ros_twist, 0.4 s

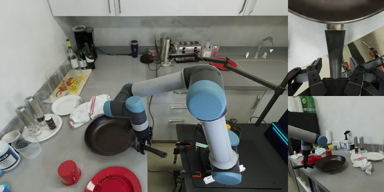R 406 29 74, -18 10 -98, -48 -88 0, 58. Camera 408 510 801, 2 -78 -62, -100 -2 0

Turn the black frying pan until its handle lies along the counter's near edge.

twist: {linear: {x: 0.000, y: 0.000, z: -0.002}, angular: {x: 0.00, y: 0.00, z: 0.00}}
gripper: {position: 0.053}
